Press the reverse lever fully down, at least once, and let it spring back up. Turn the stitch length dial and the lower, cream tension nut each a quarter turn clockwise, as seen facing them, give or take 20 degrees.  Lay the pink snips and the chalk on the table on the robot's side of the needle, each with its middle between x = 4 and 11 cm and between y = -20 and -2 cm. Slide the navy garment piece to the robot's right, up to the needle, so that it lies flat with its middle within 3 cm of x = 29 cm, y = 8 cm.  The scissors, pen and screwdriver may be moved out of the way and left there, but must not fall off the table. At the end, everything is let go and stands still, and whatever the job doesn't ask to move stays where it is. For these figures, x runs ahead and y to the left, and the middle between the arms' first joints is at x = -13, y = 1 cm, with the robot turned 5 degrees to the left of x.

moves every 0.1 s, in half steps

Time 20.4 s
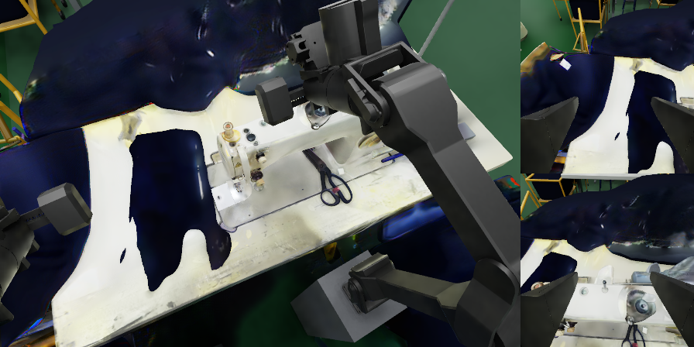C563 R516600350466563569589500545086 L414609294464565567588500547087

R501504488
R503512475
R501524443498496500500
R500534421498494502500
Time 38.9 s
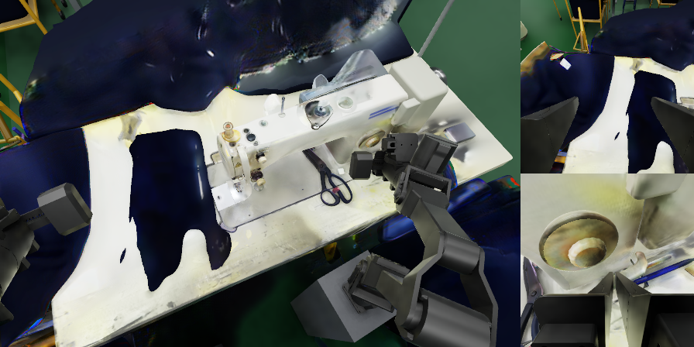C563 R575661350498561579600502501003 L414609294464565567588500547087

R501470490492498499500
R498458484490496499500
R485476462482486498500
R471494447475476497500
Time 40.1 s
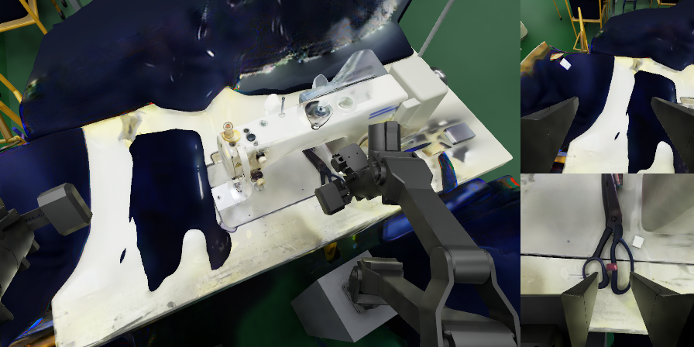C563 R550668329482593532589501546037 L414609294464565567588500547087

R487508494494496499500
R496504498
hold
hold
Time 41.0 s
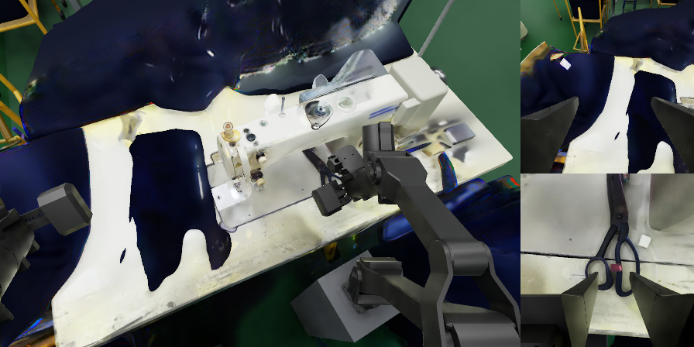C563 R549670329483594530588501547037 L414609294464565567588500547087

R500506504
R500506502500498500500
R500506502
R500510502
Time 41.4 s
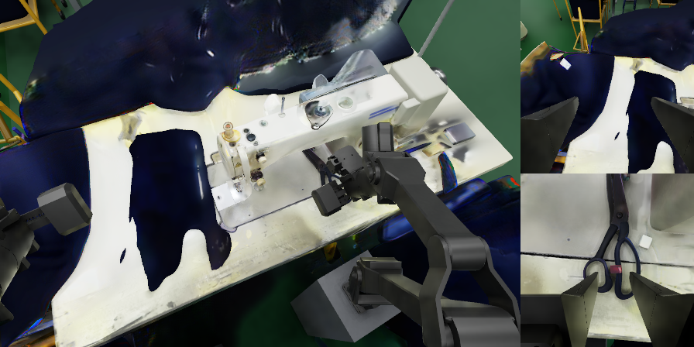C563 R549672329482594530588502547037 L414609294464565567588500547087

R500510504
R500506502
R500506500
R500508500
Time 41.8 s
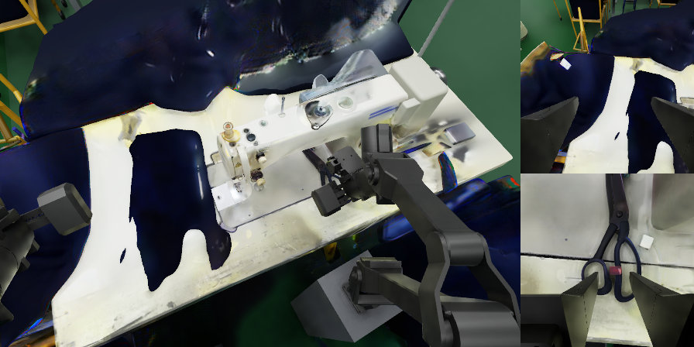C563 R549673329482594530588502547037 L414609294464565567588500547087

R500510500
R500508500
R500506500
R500508500
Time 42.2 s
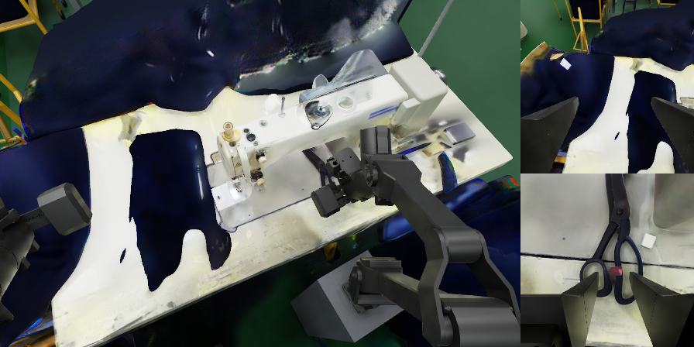C563 R549675329482594530588502547037 L414609294464565567588500547087

R500506500
R500506500
R500508500
R500510500
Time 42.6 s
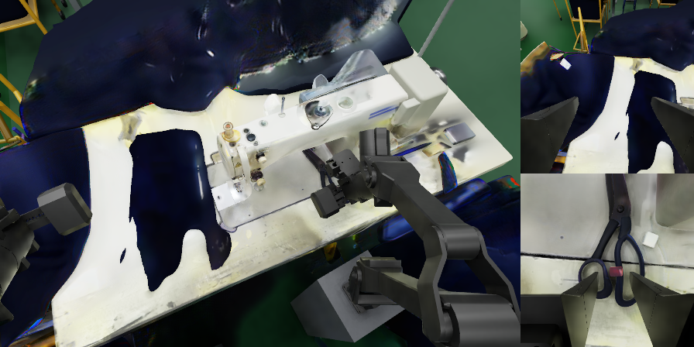C563 R550676329482594530588502547037 L414609294464565567588500547087

R498508500
R500508500
R500508500
R500508500
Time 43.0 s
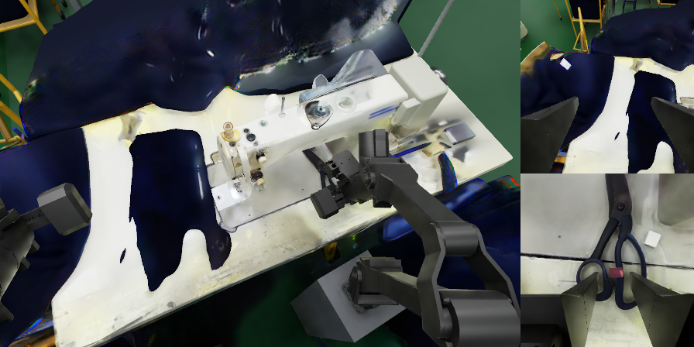C563 R550677330482594530588501547036 L414609294464565567588500547087

R500500500
hold
R500498500
R502496500
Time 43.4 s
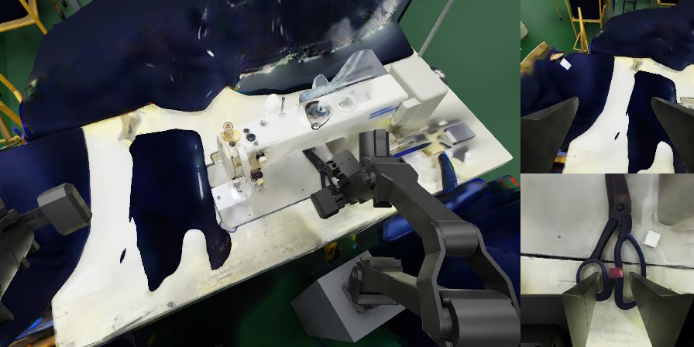C563 R550677329482594530588502547036 L414609294464565567588500547087

hold
hold
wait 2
R496494502504500500488
R496494500504500500488
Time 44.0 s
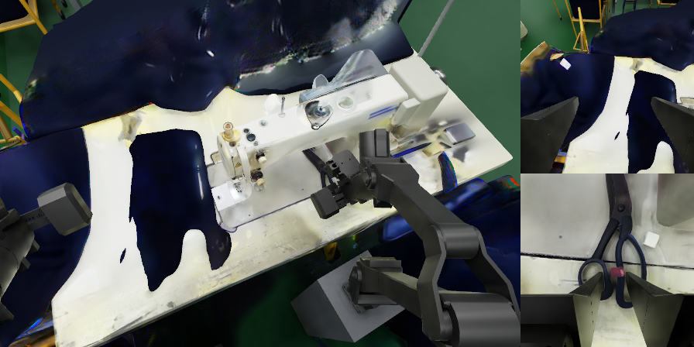C563 R549677329482593531588501548026 L414609294464565567588500547087

R498496500502498500487
R500500500500500500490
R500500502500500500490
R500500500500500500492
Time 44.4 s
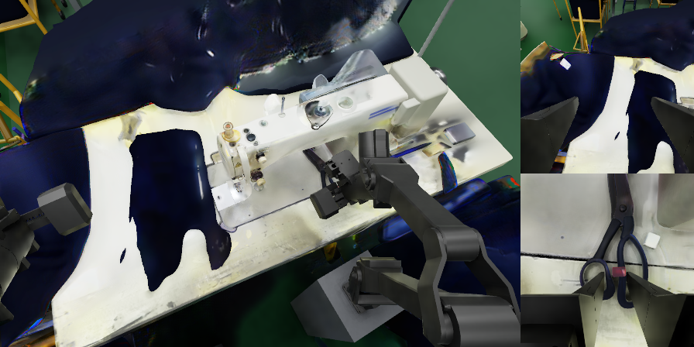C563 R549676329482593531588501548023 L414609294464565567588500547087

R500498502500500500492
R500500500500500500492
R505500493500496500490
R512500484500490500490
R524498467500478500490
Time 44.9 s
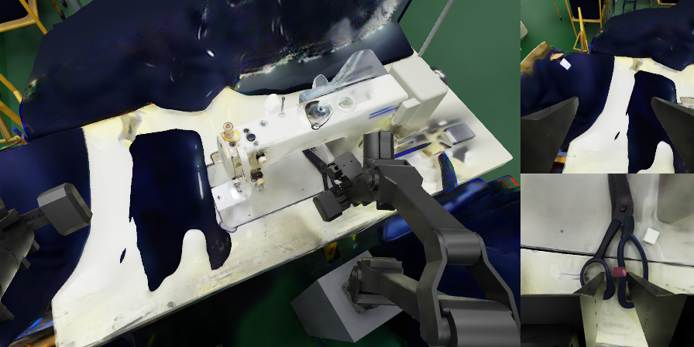C563 R551676327481593530586501552022 L414609294464565567588500547087

R535496453500470498490
R541496457500464498490
R546498462500460500490
R552498482500454500490
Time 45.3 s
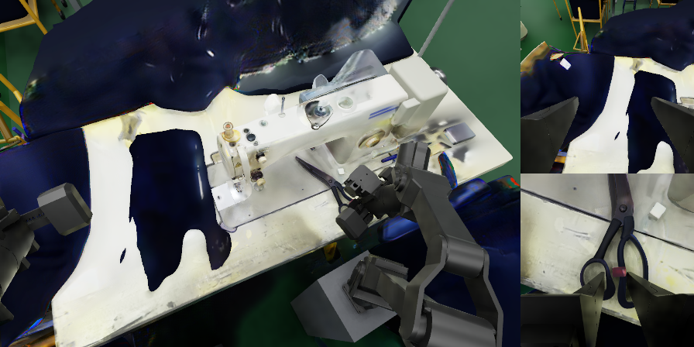C563 R559675319473593524569502572022 L414609294464565567588500547087

R554498495500452500490
R560498511500450500490
R561498521500448500490
R561500525500446498490
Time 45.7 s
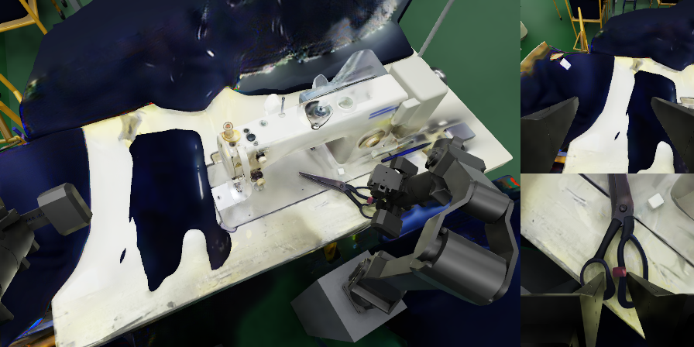C563 R571675322466593513540502592022 L414609294464565567588500547087

R562500527500446500490
R564500526500446500490
R564500526500446500490
R563498525500446498490
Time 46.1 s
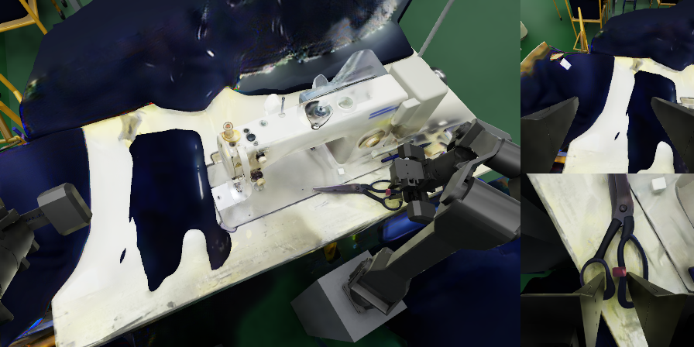C563 R584675328463593500503501600022 L414609294464565567588500547087

R564498526500446498490
R557498523500452500490
R551500518500458500490
R534500512500472500490
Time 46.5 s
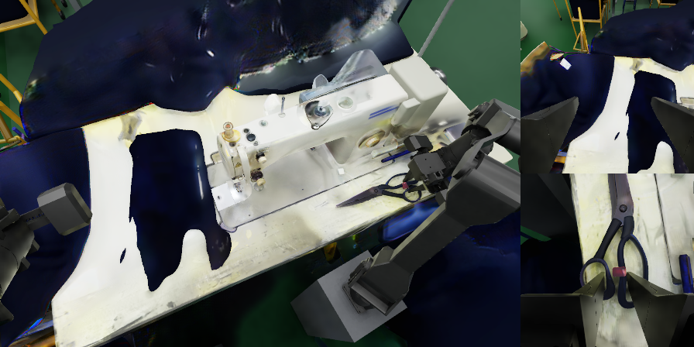C563 R595675332465593489472501596022 L414609294464565567588500547087

R521500508498482500490
R508500503498494500490
hold
hold
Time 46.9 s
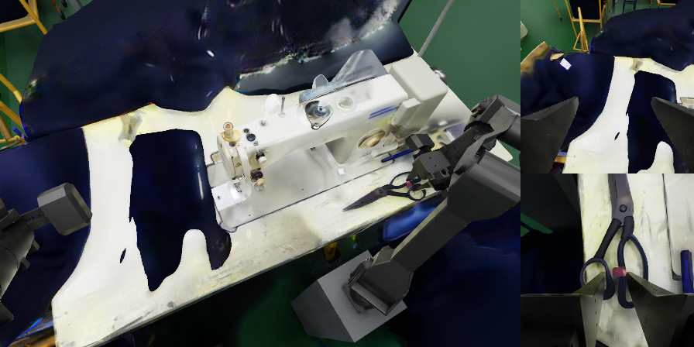C563 R597675333465593487467501594022 L414609294464565567588500547087

hold
hold
R500498500500500500514
R500500498500500500513
R500500498500500500509
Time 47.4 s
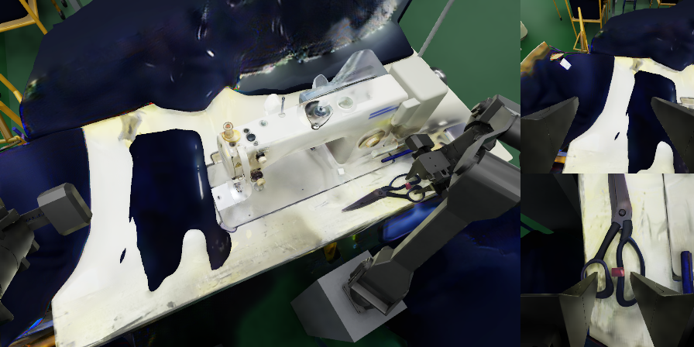C563 R597675332465593486467501594035 L414609294464565567588500547087

hold
hold
hold
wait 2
R500486500
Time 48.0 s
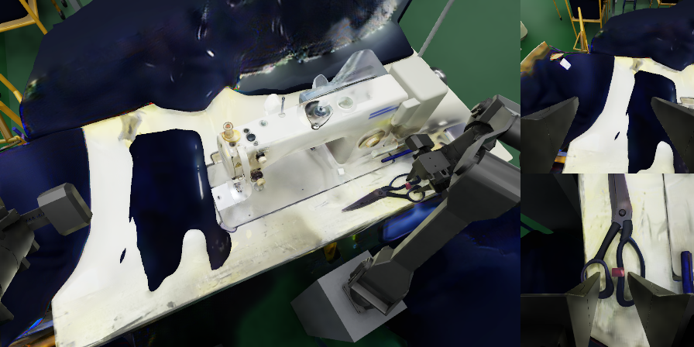C563 R597675332465593487467501594032 L414609294464565567588500547087

R500472500
R494460499502512502500
R486454500502524504500
R470470506505548509500
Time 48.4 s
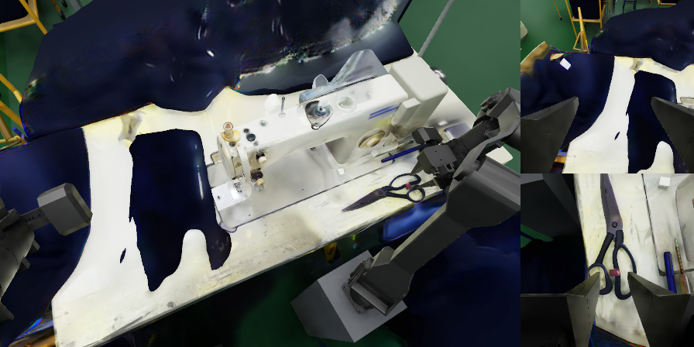C563 R595667332462592492478499598032 L414609294464565567588500547087

R459488509508564513500
R451500510505574509500
R451502512500576504500
R449504512500580498500
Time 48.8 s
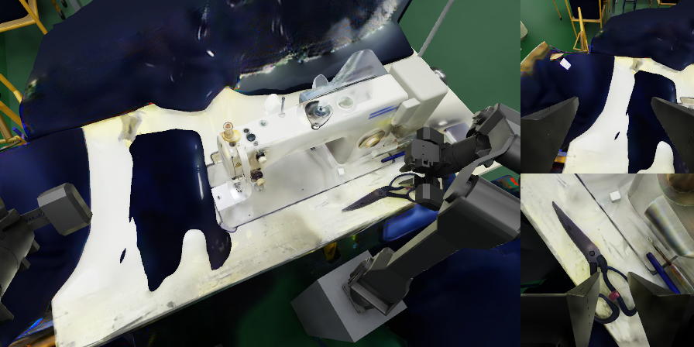C563 R585667335461591515529497596032 L414609294464565567588500547087

R449504512505584495500
R441504513514586502500
R435502516524586511500
R424504517525578525500
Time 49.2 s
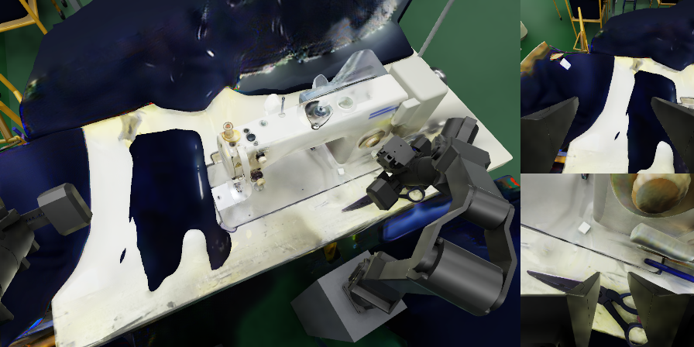C563 R573667338476587543578491562032 L414609294464565567588500547087

R416502520526572535500
R418502518518562530500
R421504514511556521500
R447502511505540509500
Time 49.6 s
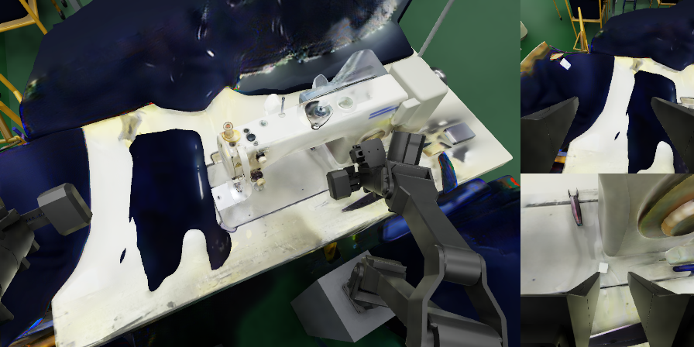C563 R558668341486578560597499524032 L414609294464565567588500547087

R466504506503526506500
R486500504500510504500
hold
hold
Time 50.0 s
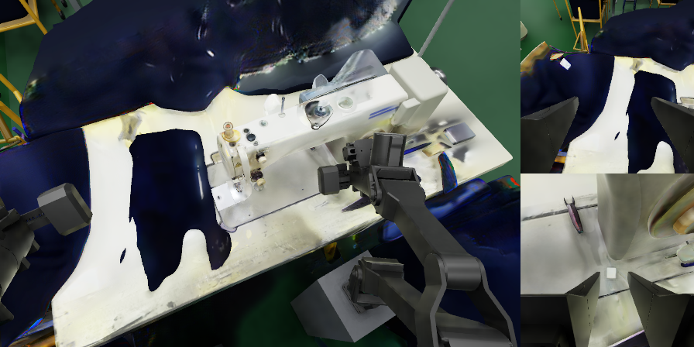C563 R555668342489578562599501516032 L414609294464565567588500547087

hold
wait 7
R498508504500502500500
R497516508500504500500
R495526513500506498500
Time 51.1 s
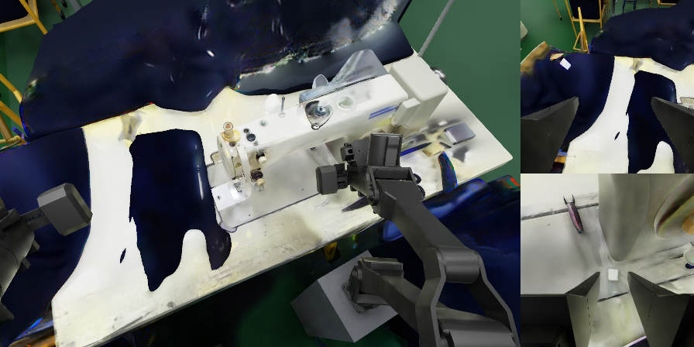C563 R555670343490578562599501515032 L414609294464565567588500547087

R496534517500510500500
R496530515500506500500
R497520510
R497512506
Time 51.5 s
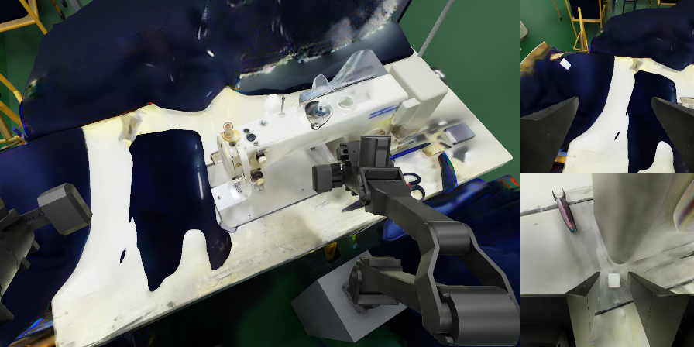C563 R554675346492578562599501511032 L414609294464565567588500547087

R500510502
R500504502500500500476
R500502500500500500476
R500500500500500500488
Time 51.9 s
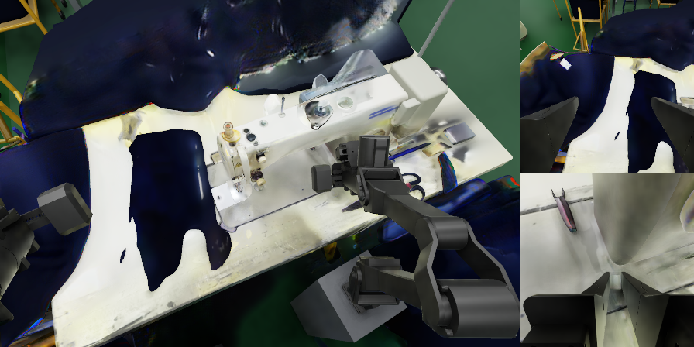C563 R554676346492578563599501511011 L414609294464565567588500547087

hold
hold
hold
R499494492
R501482488
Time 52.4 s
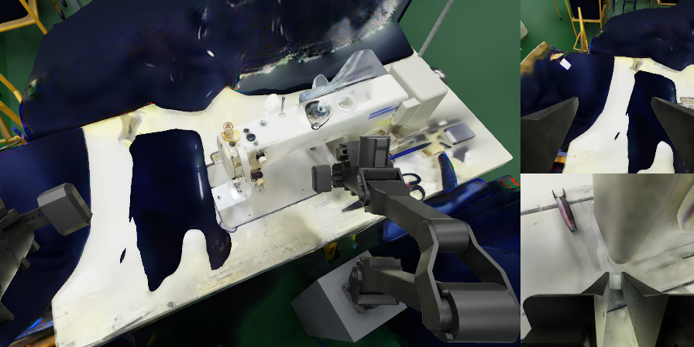C563 R554675345492578562599501511011 L414609294464565567588500547087

R500476486
R502476486
R501484492
R502494500
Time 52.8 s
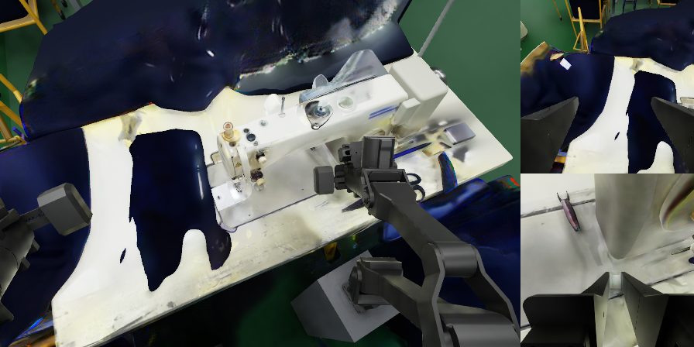C563 R554672343493578562599501511011 L414609294464565567588500547087

hold
R500496502
hold
hold
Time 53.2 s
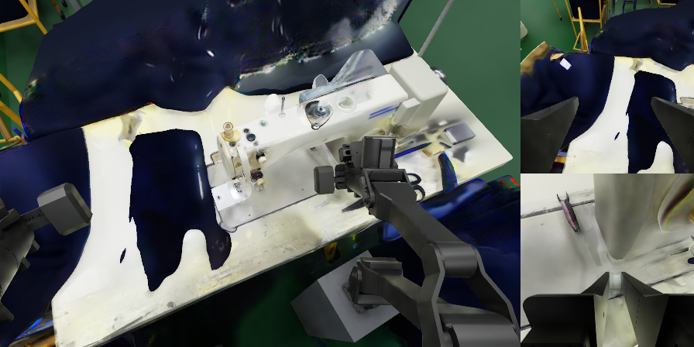C563 R555672343493578562599501511011 L414609294464565567588500547087

hold
hold
R491500489500496500500
R479502478500492500500
R457506449498482498500
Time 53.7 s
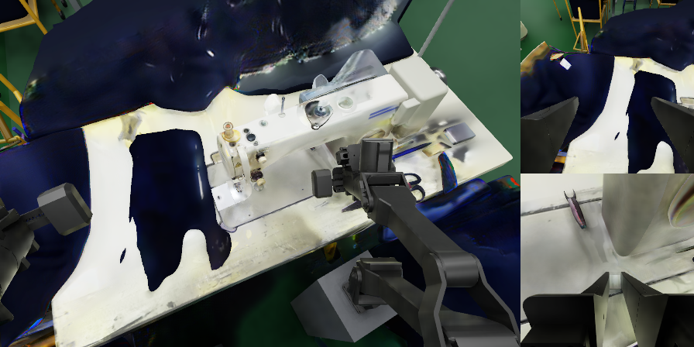C563 R551671340490578562599500515012 L414609294464565567588500547087

R441506429496476498500
R429508412494470499500
R424508408494468499500
R424508406496468498500
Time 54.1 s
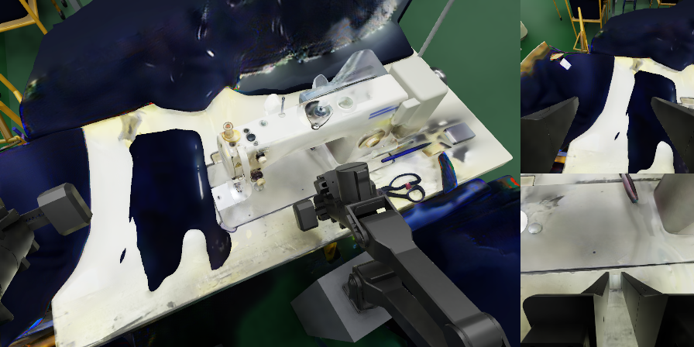C563 R537672323478580556593500536012 L414609294464565567588500547087

R424506408496468498500
R443508426496476498500
R457508447498482498500
R481512474500492498500
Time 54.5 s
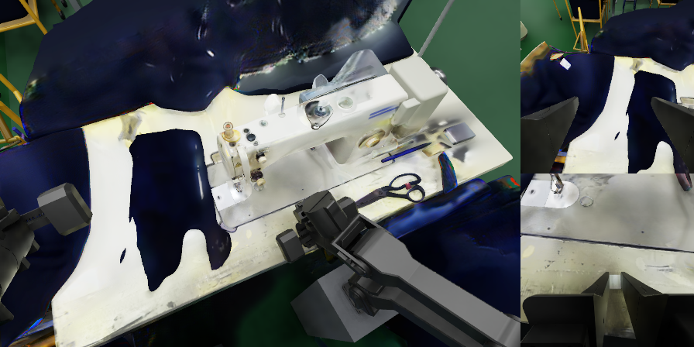C563 R527674311471581551587500550012 L414609294464565567588500547087

R493514493
R502514502
R500510502
R502508500
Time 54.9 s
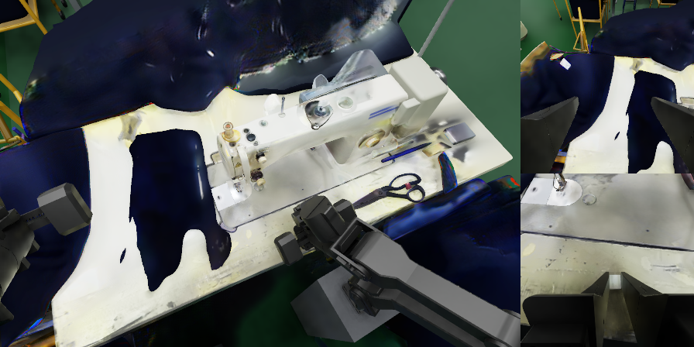C563 R526675310470580552586500550012 L414609294464565567588500547087

R502504498
hold
hold
hold
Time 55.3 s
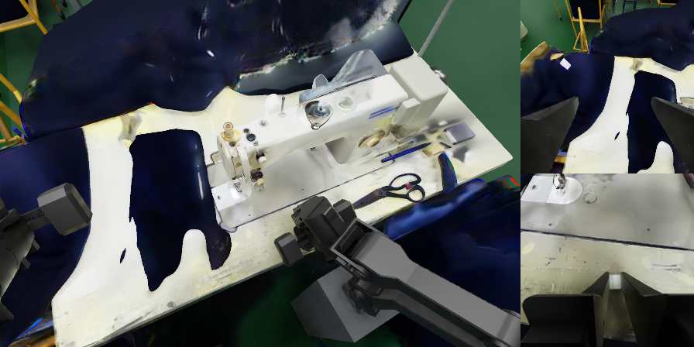C563 R526676310470580552586500551012 L414609294464565567588500547087

hold
hold
R500500500500500500521 L507510505498502500500
R500500500500500500521 L511518511496506498500
R504486502500502500513 L525538523494514499463
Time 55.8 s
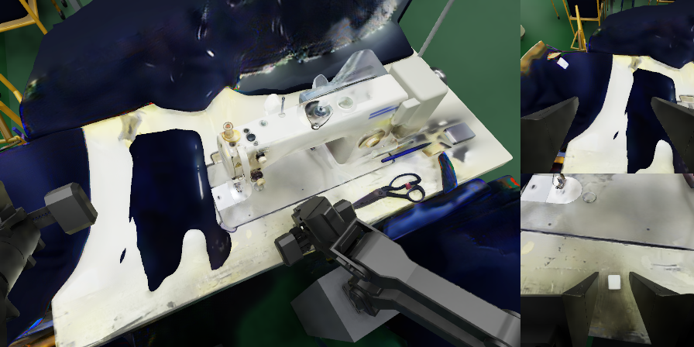C563 R526676310470580551586499551034 L415611295466567566589501545079

R506470503 L534554532492518499463
R531452510498510500500 L550572546488524497478
R551438518500518500500 L557584554486528498500
R582438526500530500500 L561590557484532498507
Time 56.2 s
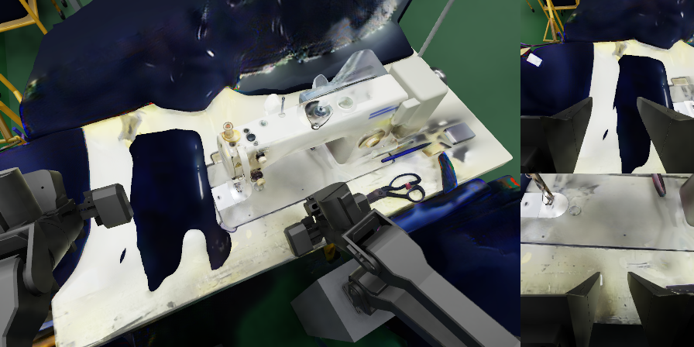C563 R534666313476581553591500541032 L425626304479573565596502529051

R605446534500540500500 L559590553484530498500
R619450538500544500500 L561588555485530496500
R624450539502546500500 L561588555486530498500
R626450539502548500500 L561590555484532498500
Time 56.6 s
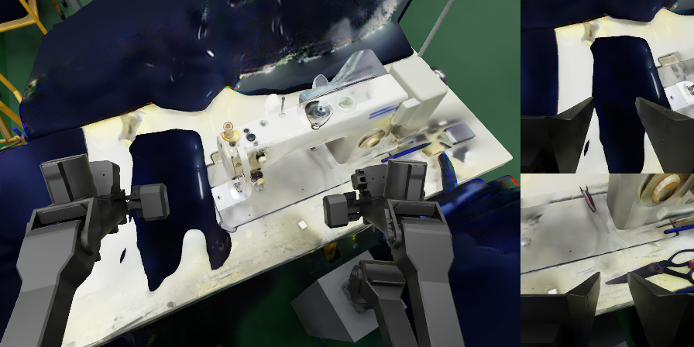C563 R558655320493580559599500511032 L437644315493580560600502508050

R626450539502548500500 L561588553484532498500
R626450541500548500500 L554584550485528496500
R626450541502548500500 L550580546488524497500
R611458535502542500500 L538570534492518499500
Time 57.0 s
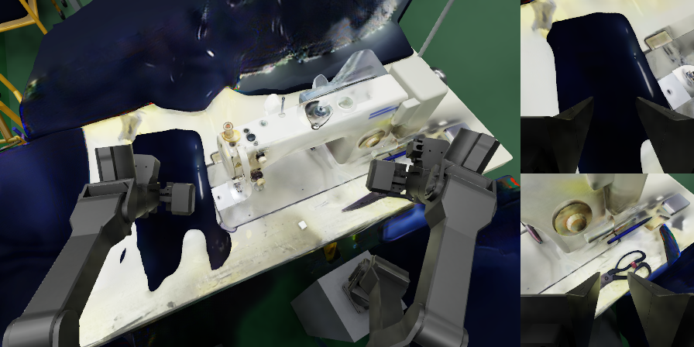C563 R582647328513581557597501478032 L447661324505585552599500490050

R596462529500538500500 L527562523494514499500
R563474521500526500500 L515544510498508498500
R542482513500516500500 L505526505
R519496506500506500500 L500510502
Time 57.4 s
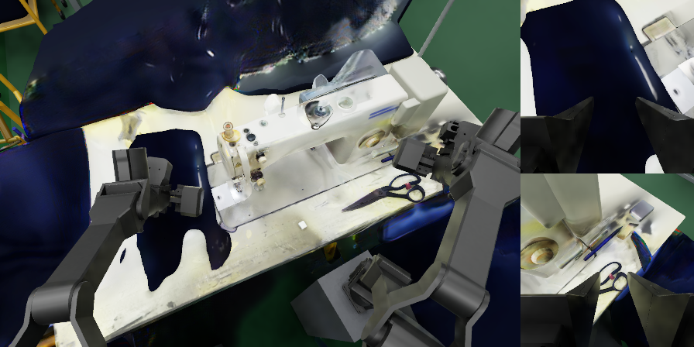C563 R594642331522581554592501462032 L450668326508586550599499485050

R506496503 L500504500
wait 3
L502504500
L502508500
L500510498
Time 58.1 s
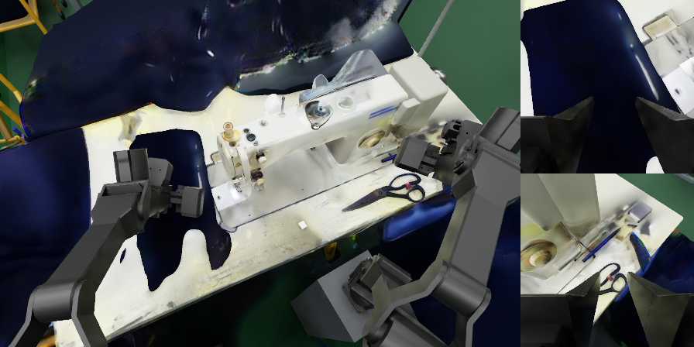C563 R595642332522581554592500461032 L450669326508586550599499485050

L500510498
L500508500
L500510500
L500510500
